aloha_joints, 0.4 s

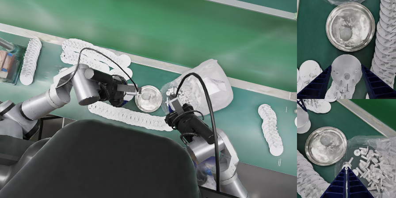R joints 11 -43 26 -136 -29 55 -96, 263 -119 76, 47 48 -74, 71 -70 0, 5. L joints -16 40 -34 -124 43 80 118, 267 82 62, 13 -41 -90, -98 -17 -6, 64. Camera 160 -41 859, 13 3 -99, 23 -97 0
[-0.283, 0.695, -0.591, -2.168, 0.756, 1.390, 2.055, 0.62, 0.194, -0.753, 0.447, -2.371, -0.509, 0.959, -1.668, 0.05]

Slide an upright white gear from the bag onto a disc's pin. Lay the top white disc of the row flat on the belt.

[-0.373, 0.597, -0.553, -2.055, 0.723, 1.396, 1.954, 0.56, 0.195, -0.754, 0.446, -2.371, -0.509, 0.959, -1.668, 0.00]
